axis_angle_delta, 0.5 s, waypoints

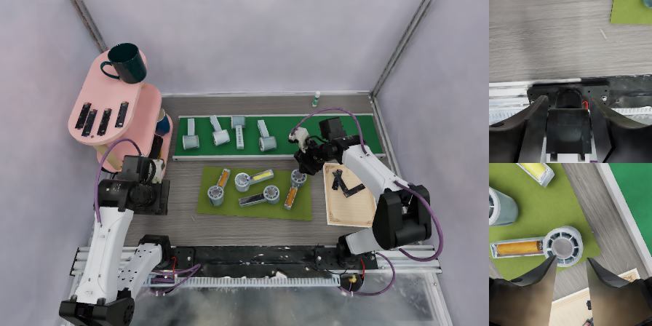R 299 -180 121, 29 52 -81, 87 -50 -1, 33. L 116 298 185, 34 -2 -94, -5 -100 0, 46. Camera -166 16 966, 49 2 -87, 0 -100 -2

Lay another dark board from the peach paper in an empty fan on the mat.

right position: 0.2 -14.7 -0.8; rotation: 0.05 -0.12 -0.99 36.3
left position: 0.0 0.0 0.1; rotation: 0.40 -0.09 -0.91 0.2
